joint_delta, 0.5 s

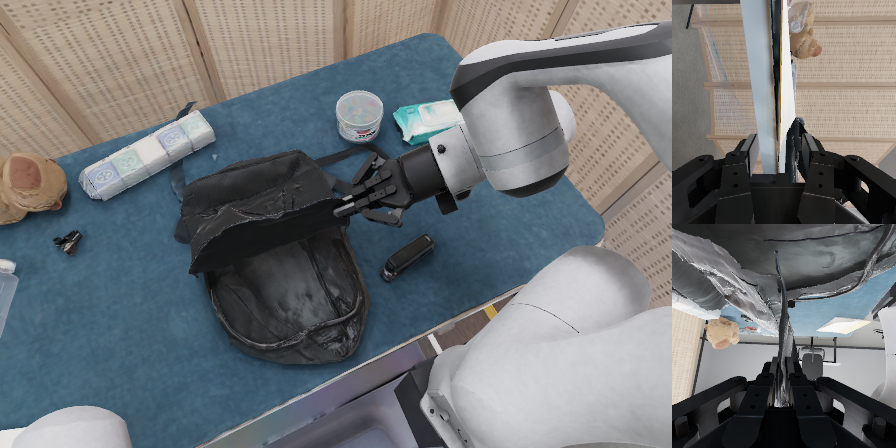R joints 21 -33 -43 -172 54 123 -5, 304 -143 220, 17 89 -42, -99 15 -7, 5. L joints 80 64 39 -133 -55 69 72, 12 424 8, 95 -30 -5, 4 -1 100, 40. Camera -12 -5 805, 44 -17 -88, -38 -93 -1

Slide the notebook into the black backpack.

R500500500500500500500495 L464484471448456527504486
